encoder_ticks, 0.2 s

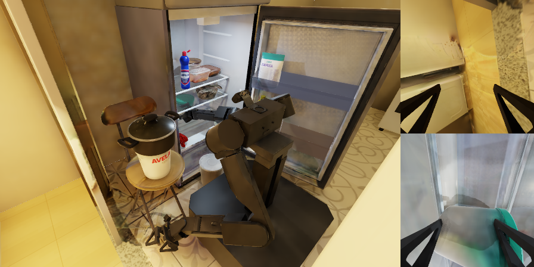R joints -57 3 40 -27 54 3 8, 765 -122 438, 96 10 -26, 25 4 97, 99. L joints -46 -9 35 102 -41 -4 -31, 40 558 298, 32 80 -50, -19 -47 -86, 99. Camera -443 701 1224, 63 -53 -56, -64 -77 0
1402,2080,2499,1746,2663,2078,2141,99,1524,1946,2449,3212,1586,2002,1695,99

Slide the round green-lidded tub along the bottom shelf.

1409,2093,2491,1739,2658,2078,2145,100,1524,1946,2449,3212,1586,2002,1695,100
